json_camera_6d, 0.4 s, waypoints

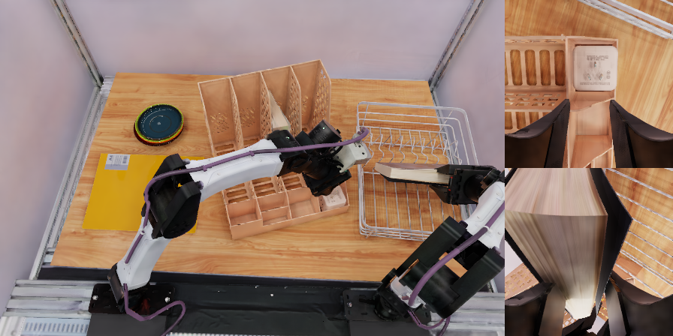R 449 24 893, -4 -19 98, -6 98 18, 36. L 186 41 941, 62 26 74, 26 82 -51, 35. Camera 953, -2 -52 -85
{"right": {"position": [0.449, 0.024, 0.893], "rotation": [0.997, 0.053, 0.050, -0.061, 0.981, 0.185], "gripper": 0.036}, "left": {"position": [0.186, 0.041, 0.941], "rotation": [0.745, -0.503, -0.438, 0.258, 0.823, -0.506], "gripper": 0.035}}

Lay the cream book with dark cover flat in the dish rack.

{"right": {"position": [0.449, 0.024, 0.893], "rotation": [0.997, 0.056, 0.050, -0.065, 0.981, 0.185], "gripper": 0.000}, "left": {"position": [0.185, 0.048, 0.949], "rotation": [0.764, -0.493, -0.417, 0.248, 0.820, -0.516], "gripper": 0.036}}
